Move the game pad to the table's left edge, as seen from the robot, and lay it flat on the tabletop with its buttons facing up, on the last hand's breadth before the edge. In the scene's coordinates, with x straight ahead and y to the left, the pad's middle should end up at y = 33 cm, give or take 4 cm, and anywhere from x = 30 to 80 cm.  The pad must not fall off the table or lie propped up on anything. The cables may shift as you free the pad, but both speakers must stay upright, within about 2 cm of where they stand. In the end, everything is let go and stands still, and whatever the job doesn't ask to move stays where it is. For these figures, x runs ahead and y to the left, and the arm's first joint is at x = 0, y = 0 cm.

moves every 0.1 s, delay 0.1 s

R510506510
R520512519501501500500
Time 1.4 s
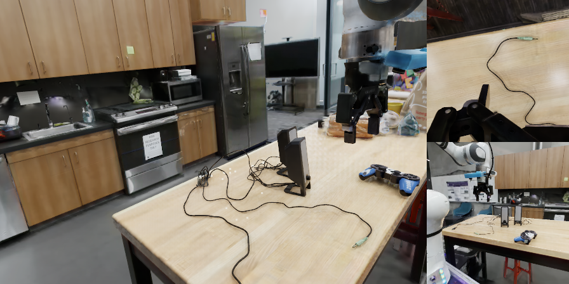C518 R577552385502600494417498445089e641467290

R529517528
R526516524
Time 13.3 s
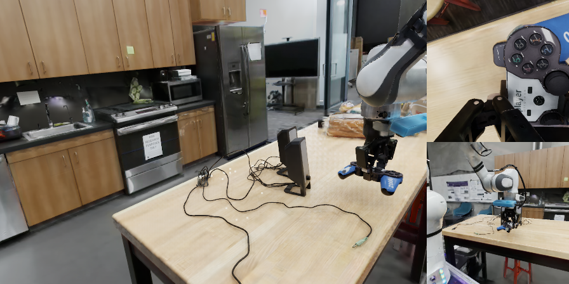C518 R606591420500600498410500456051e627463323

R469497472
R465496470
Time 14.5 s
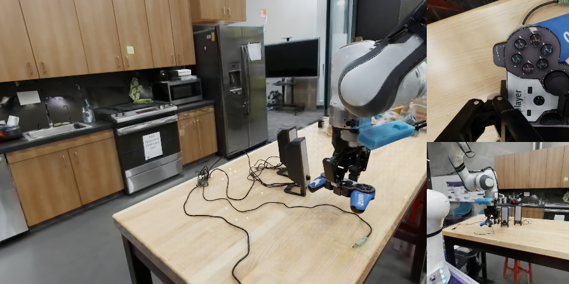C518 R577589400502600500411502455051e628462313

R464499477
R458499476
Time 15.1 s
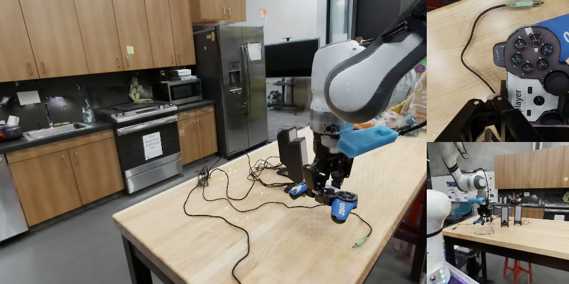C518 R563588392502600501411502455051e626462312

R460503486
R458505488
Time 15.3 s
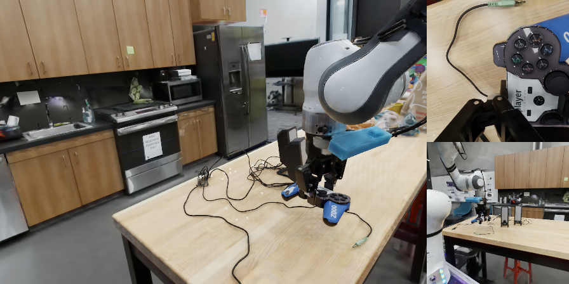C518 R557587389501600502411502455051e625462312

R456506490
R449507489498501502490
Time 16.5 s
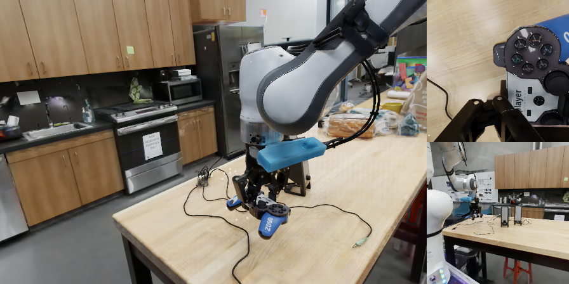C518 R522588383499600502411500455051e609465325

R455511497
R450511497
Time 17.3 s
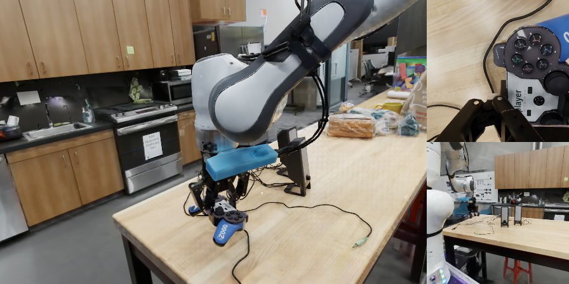C518 R499590382500600502411501455051e595471334

R476526498
R482528498
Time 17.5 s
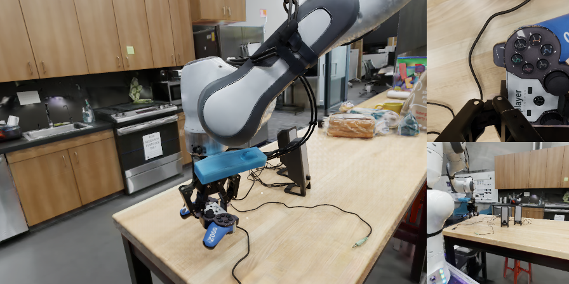C518 R494592382500600502411501455051e592474336

R485527498
R486524498
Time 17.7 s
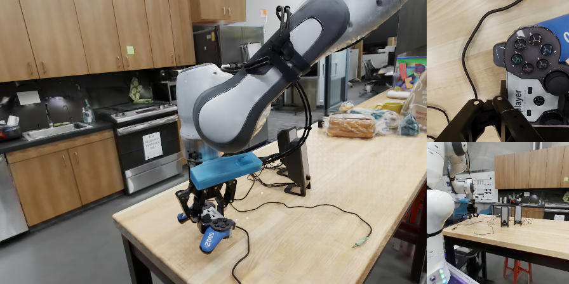C518 R493594382501600501411501455051e590475337

R487521498
R487519498
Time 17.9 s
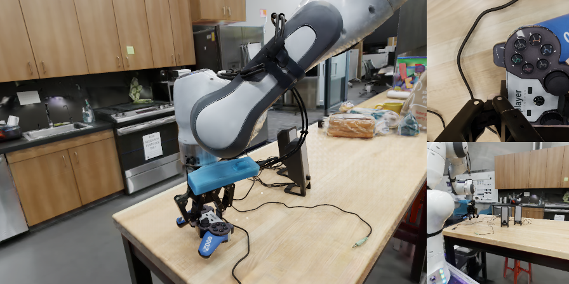C518 R492596382501600501411502455051e588476338

R487518498
R487519498
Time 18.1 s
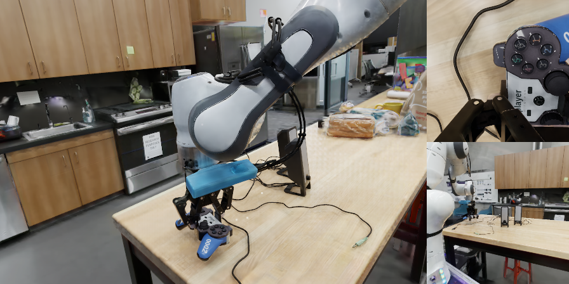C518 R491598381502600501411502455051e587477339

R488518499
R490516499
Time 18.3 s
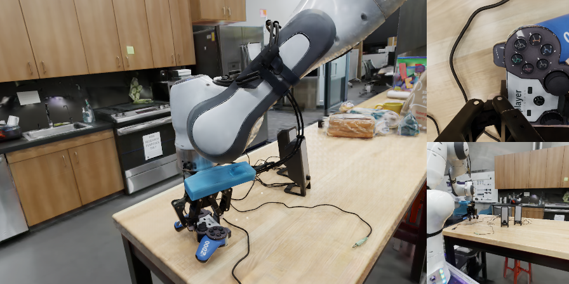C518 R490599381502600501411502455051e586478340

R491514499
R492512499
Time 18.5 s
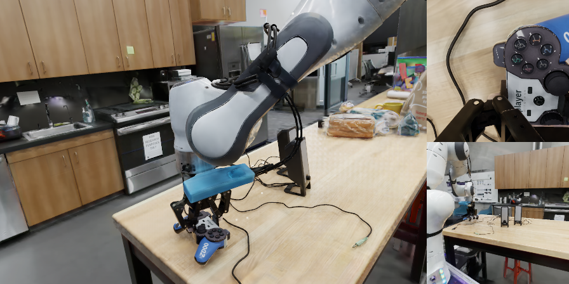C518 R490600381502600500411502455051e586478340

R493511499
R493510499
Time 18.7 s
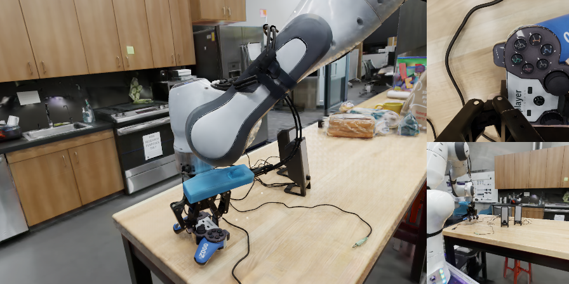C518 R490600381502600500411502455051e586479340

R493510499
R494510499
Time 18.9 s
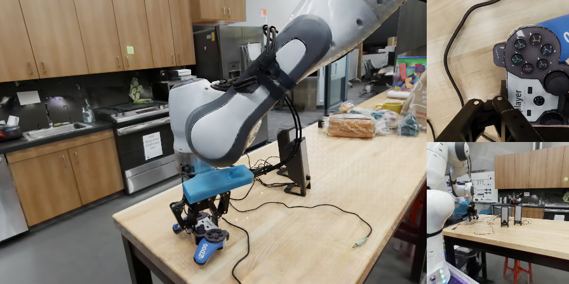C518 R489601382501600500411501455051e585479340

R496507499
R498504499
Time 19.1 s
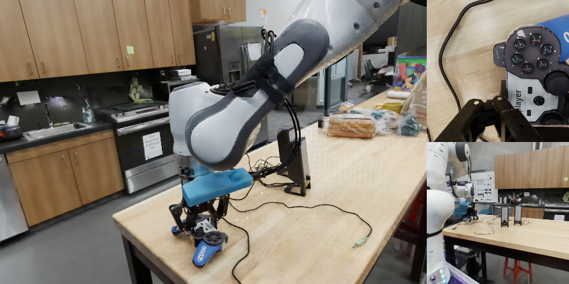C518 R488602382500600500411500455051e585480341

hold
hold
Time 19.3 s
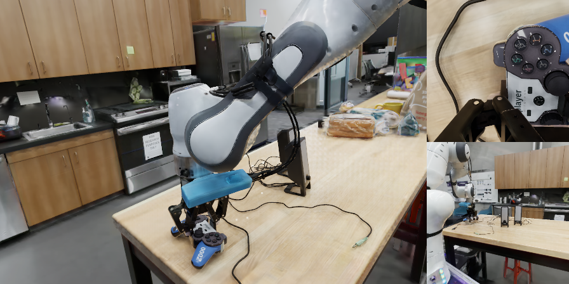C518 R488602382500600500411500455051e584480341

R500501498
hold
R500501498
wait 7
R501501499500500500537
R501501499500500500537
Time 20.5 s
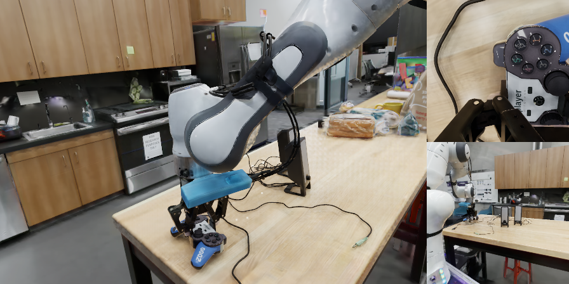C518 R488602381500600500411500455051e584480341

R501501499500500500537
R501500500500500500530
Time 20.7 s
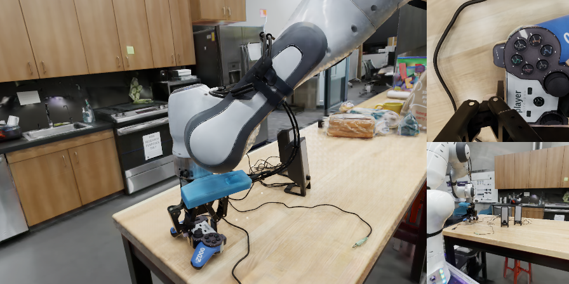C518 R488603381500600500411500455063e584480341

R501498501500500500521
R501497502500500500511
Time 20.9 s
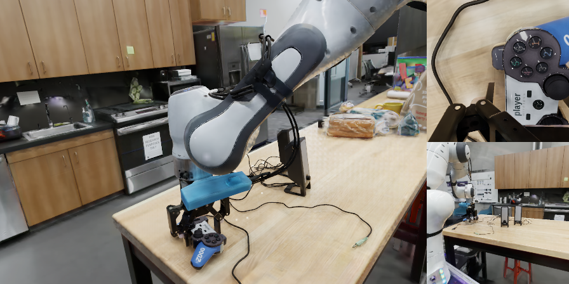C518 R488603381500600500411500455082e584480341

R501497502
R501497502
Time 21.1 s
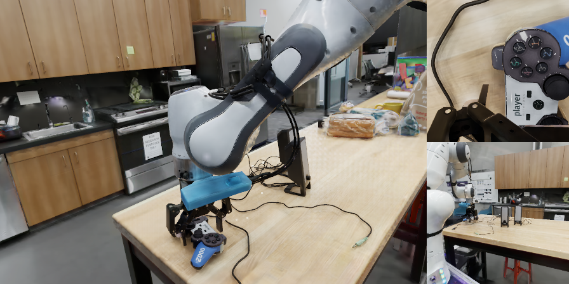C518 R488603381500600499411500455089e584480341

R501497502
R501497502
R501497501
R501497501
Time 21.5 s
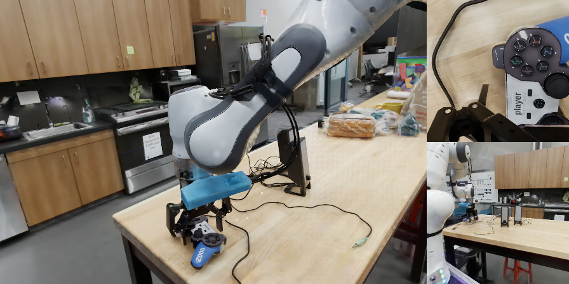C518 R488603381500600500411500455089e584480342

R501497500
R502498500
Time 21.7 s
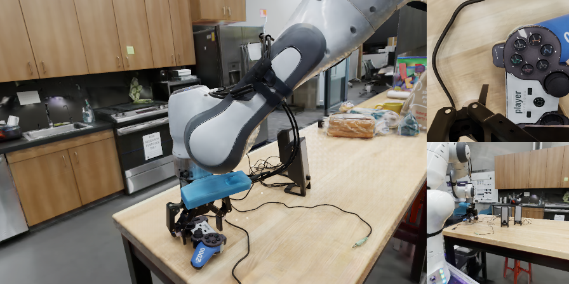C518 R488603381500600500410500455089e584480341

R502474499
R502451499
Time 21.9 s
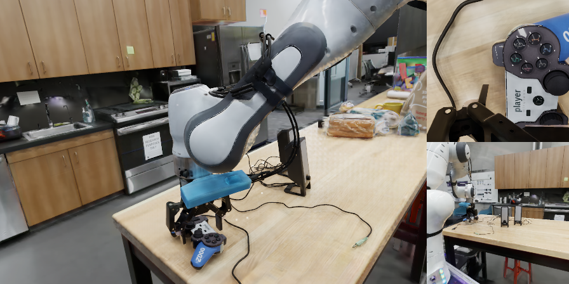C518 R488602381500600500410500456089e584480341

R503430499
R504418498
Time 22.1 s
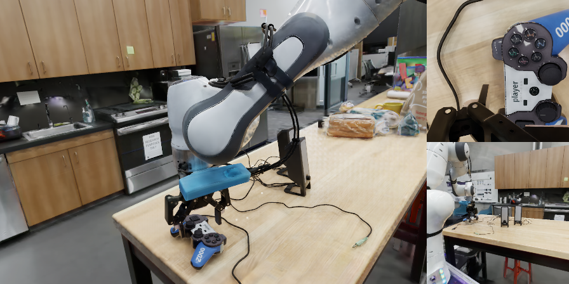C518 R487596382499600500410499456089e586478340

R505440497
R505467497
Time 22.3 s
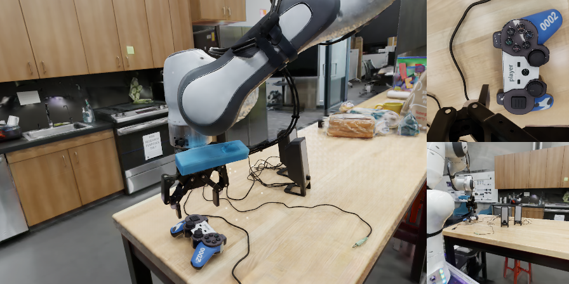C518 R487584382499600500410499456089e590475337

R504492498
R503505499
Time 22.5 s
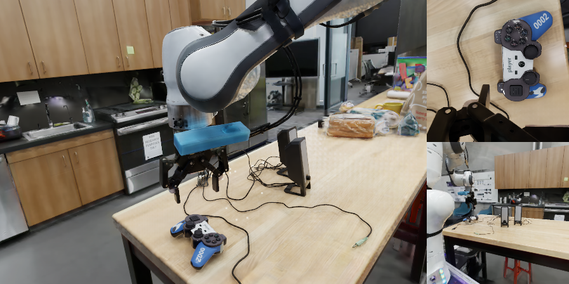C518 R488577381499600501410499456089e592473335

R501507500
R500505500
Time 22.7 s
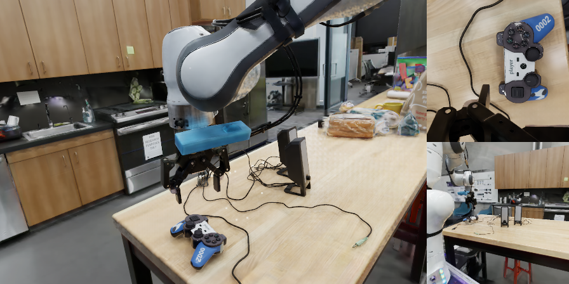C518 R488577381500600500410500455089e592473335

R499502500
R498500500
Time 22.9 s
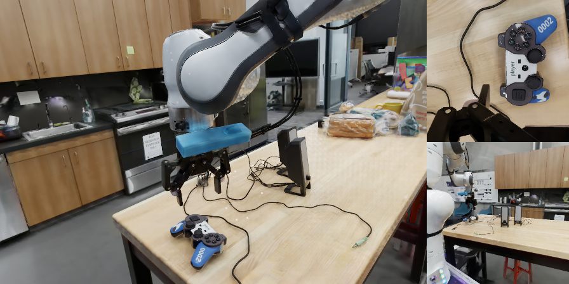C518 R489579381501600499411500455089e592473335

R498498500
R498498501
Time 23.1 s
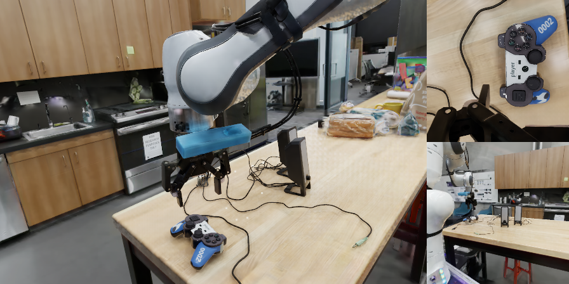C518 R489579381501600499411500455089e592473335

R498498501
R498498501
hold
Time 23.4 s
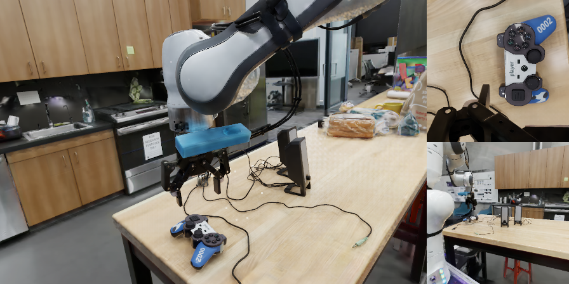C518 R488579381500600500411500455089e592473335

hold
hold
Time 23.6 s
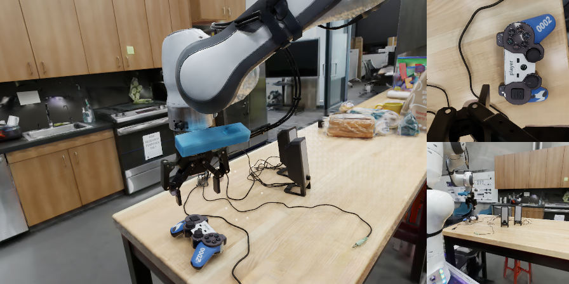C518 R488578381500600500411500455089e592473335

hold
hold
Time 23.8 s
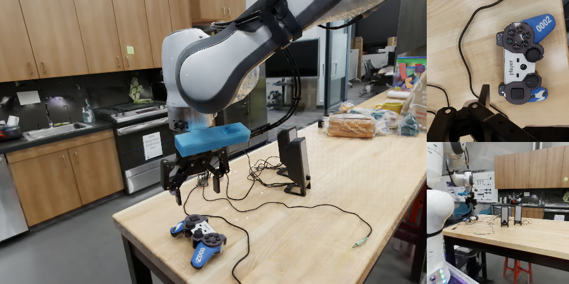C518 R488578381500600500411500455089e592473335

hold
hold
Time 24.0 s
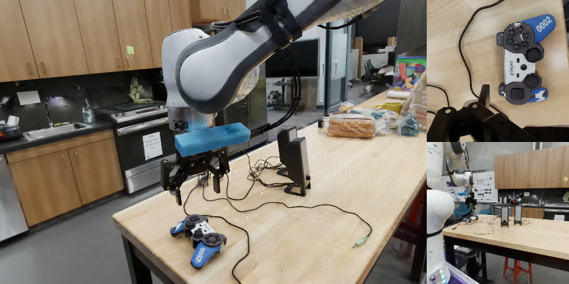C518 R488578381500600500411500455089e592473335

hold
hold
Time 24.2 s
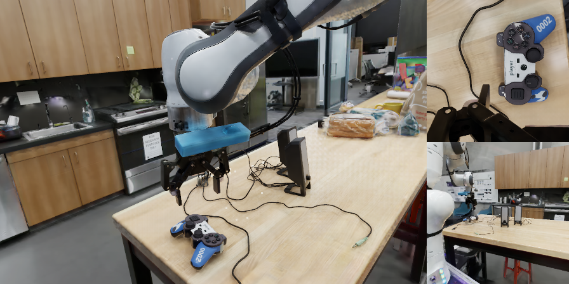C518 R488578381500600500411500455089e592473335

hold
hold
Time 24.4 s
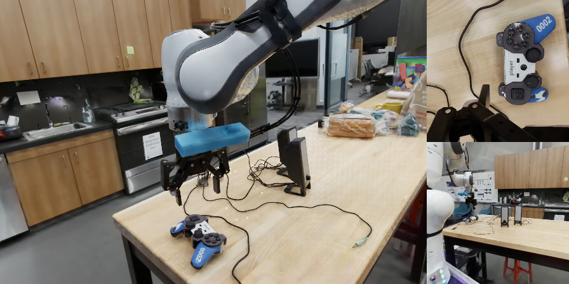C518 R488578381500600500411500455089e592473335

hold
hold
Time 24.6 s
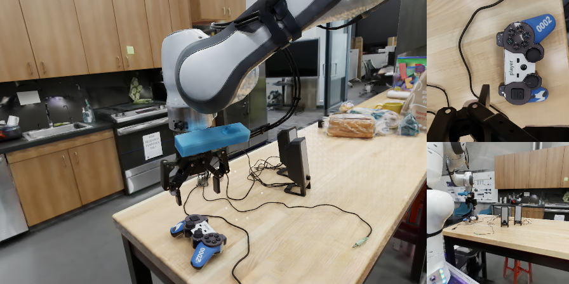C518 R488578381500600500411500455089e592473335

hold
hold
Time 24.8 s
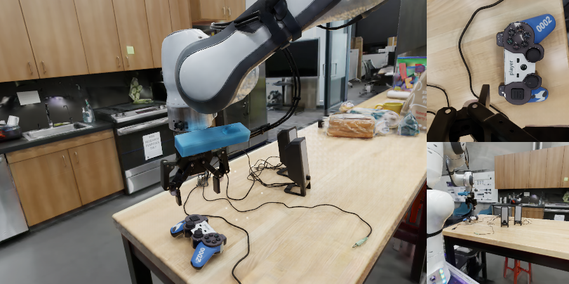C518 R488578381500600500411500455089e592473335

done
